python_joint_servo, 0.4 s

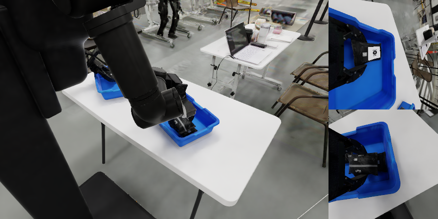R joints -16 -21 46 -97 -128 -73 -60, 360 -208 37, 17 -9 -98, -87 46 -19, 73. L joints -6 41 -12 -67 16 11 -32, 441 405 30, 61 -30 -73, -49 -87 -6, 83. Camera -241 -591 697, 60 50 -63, 64 -77 1
right.servo_j([-0.285, -0.373, 0.799, -1.687, -2.235, -1.275, -1.042])
right.gripper.move(0.073)
left.servo_j([-0.106, 0.717, -0.201, -1.161, 0.274, 0.198, -0.562])
left.gripper.move(0.083)

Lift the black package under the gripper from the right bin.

right.servo_j([-0.294, -0.386, 0.816, -1.715, -2.211, -1.304, -1.085])
right.gripper.move(0.048)
left.servo_j([-0.059, 0.752, -0.175, -1.261, 0.306, 0.263, -0.551])
left.gripper.move(0.084)
